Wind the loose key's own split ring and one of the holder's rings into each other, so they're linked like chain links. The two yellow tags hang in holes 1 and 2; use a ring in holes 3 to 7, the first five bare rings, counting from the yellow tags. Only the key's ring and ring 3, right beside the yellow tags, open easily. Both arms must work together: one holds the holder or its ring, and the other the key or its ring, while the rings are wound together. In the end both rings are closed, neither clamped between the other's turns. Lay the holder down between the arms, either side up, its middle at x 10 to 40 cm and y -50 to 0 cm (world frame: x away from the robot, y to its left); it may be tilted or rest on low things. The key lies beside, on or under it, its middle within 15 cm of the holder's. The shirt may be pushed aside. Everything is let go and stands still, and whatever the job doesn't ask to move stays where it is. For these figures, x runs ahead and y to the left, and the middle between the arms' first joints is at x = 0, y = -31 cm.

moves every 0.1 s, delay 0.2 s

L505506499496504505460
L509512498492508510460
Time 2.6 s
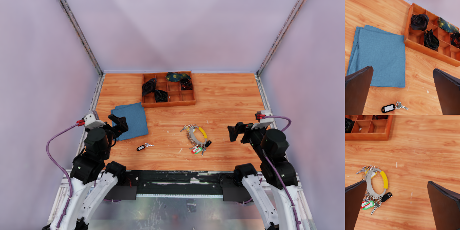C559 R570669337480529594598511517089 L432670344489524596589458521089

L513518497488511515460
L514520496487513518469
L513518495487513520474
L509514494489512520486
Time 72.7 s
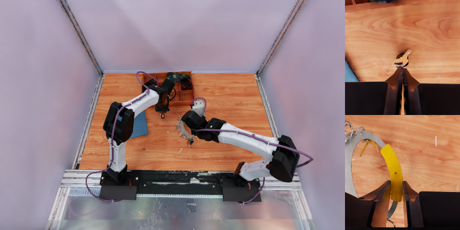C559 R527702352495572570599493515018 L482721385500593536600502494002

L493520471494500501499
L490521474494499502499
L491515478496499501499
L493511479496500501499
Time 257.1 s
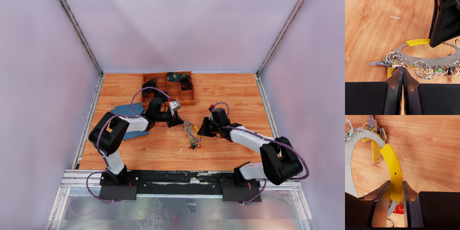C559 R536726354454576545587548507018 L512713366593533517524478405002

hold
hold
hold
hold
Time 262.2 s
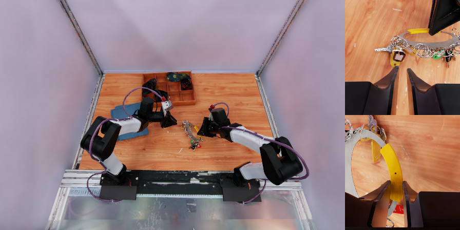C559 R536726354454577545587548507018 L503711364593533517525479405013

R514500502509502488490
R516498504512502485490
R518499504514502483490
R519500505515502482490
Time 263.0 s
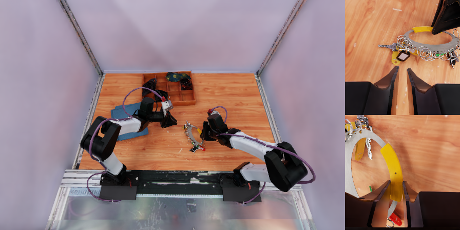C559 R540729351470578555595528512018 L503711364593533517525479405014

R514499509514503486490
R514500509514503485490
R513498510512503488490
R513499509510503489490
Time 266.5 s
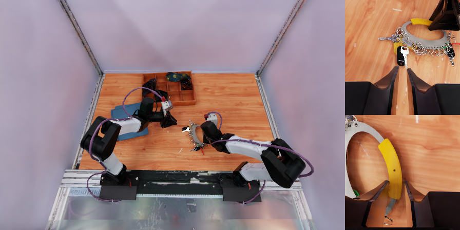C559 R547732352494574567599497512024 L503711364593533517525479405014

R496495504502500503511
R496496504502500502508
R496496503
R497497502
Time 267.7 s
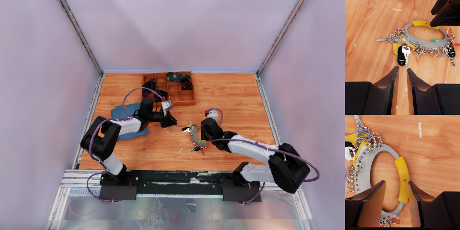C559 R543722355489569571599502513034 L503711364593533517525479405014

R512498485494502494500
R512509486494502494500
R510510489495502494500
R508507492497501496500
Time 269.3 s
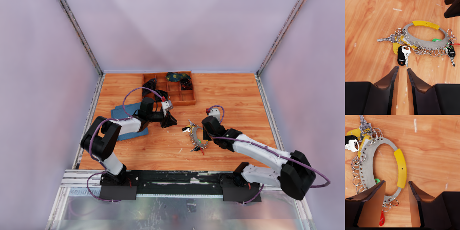C559 R545716351492572569599499512034 L503711364593533517525479405014

hold
hold
hold
hold
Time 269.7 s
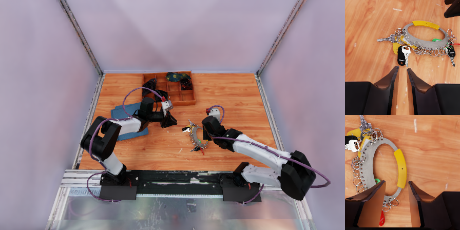C559 R545716351492572569599499512034 L503711364593533517525479405014

hold
hold
hold
hold
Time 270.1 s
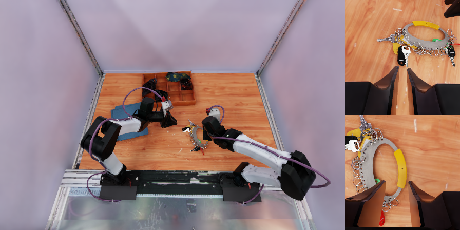C559 R545716351492572569599499512034 L503711364593533517525479405014

done
